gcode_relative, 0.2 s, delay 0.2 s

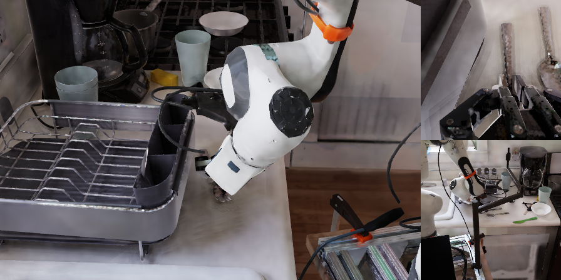R 405 232 21, 63 17 -76, 5 -98 -18, 18. Camera -437 420 669, 82 -17 -55, -20 -98 0

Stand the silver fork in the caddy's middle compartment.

G91 G1 X-1.0 Y-1.7 Z4.2 A0.3 B0.0 C0.0 S0.3
